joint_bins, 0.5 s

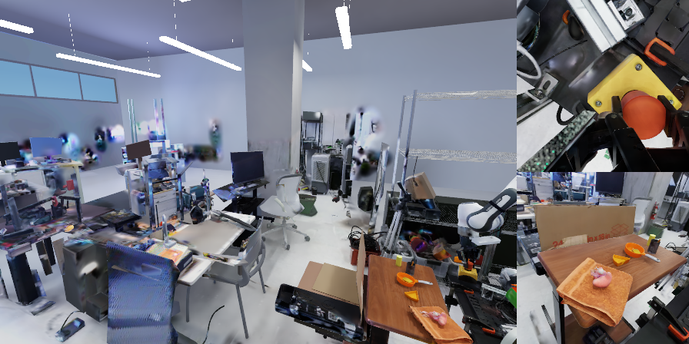R joints -10 -4 -26 -157 1 143 14, 283 -194 103, -12 15 -98, 78 63 0, 38. Camera 747 1379 888, 46 -86 -22, -88 -47 0

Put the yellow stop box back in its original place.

131 146 128 127 144 145 115 0
